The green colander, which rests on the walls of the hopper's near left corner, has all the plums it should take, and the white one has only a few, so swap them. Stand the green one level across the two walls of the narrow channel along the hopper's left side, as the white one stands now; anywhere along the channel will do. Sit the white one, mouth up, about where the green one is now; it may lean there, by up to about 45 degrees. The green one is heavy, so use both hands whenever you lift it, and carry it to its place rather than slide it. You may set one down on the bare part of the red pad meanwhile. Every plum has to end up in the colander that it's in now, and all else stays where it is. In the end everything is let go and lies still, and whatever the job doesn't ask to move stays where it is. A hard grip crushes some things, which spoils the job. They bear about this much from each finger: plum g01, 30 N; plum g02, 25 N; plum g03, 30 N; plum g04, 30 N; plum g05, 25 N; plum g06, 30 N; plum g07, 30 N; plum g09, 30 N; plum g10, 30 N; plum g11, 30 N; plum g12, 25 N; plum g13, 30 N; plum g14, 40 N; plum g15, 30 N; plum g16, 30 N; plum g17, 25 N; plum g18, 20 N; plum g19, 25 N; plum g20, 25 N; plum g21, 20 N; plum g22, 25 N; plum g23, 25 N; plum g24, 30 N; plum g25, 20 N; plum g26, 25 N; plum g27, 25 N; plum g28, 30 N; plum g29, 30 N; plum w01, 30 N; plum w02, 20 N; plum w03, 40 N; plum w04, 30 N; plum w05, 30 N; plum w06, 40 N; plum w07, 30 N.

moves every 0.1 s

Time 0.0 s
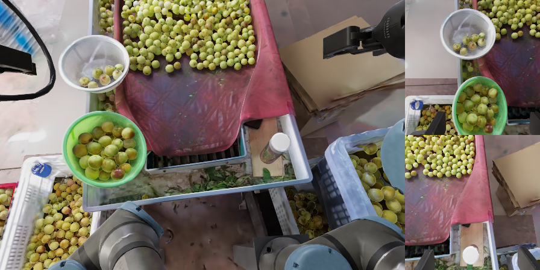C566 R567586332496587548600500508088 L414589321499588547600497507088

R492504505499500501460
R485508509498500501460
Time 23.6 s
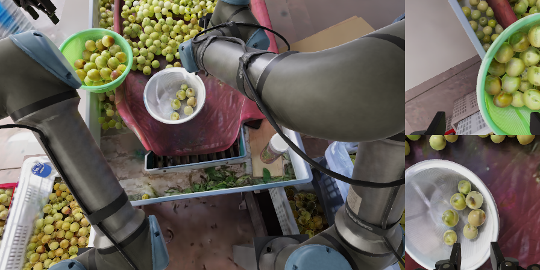C566 R499679391473596498596527510035 L368651421512599495592487463088

R528543492502496498500
R506540497
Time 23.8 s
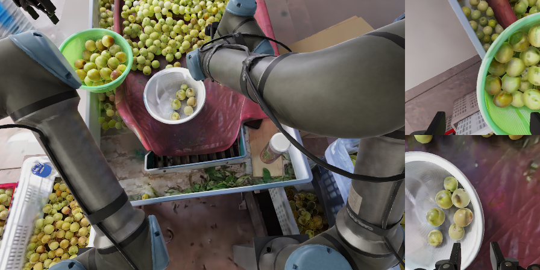C566 R506688390474597499596526513035 L368651421512599495592487463088

R501532498
R498515500
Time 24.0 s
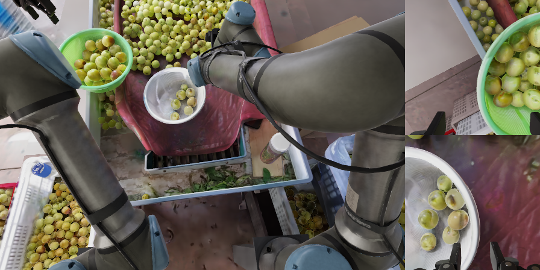C566 R506693389474597499596526514035 L368651421512599495592487463088

R499507499
hold
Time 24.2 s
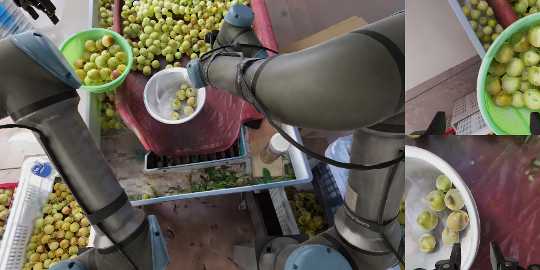C566 R505694389474597499596526514035 L368651421512599495592487463088

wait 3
R497507501
R494515503499500499500
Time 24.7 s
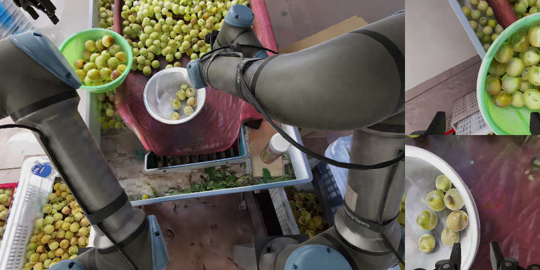C566 R505695389474597499596526514035 L368651421512599495592487463088

R490529503
R488536503498499498500
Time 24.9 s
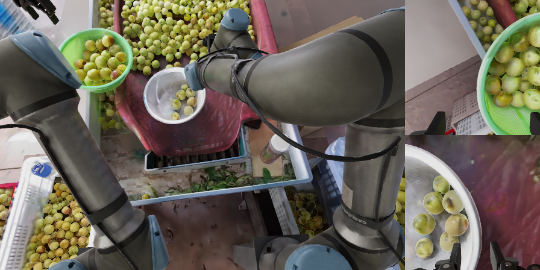C566 R503700390475597498596525513035 L368651421512599495592487463088

R490535501
R492527501
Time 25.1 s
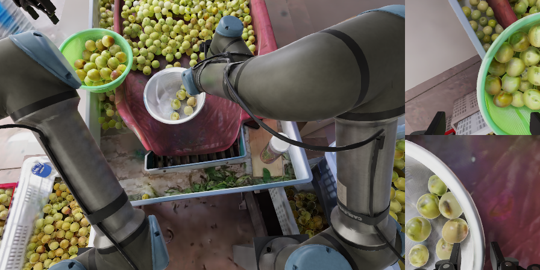C566 R501706390476597497596524514035 L368651421512599495592487463088

R496518500
R496515500
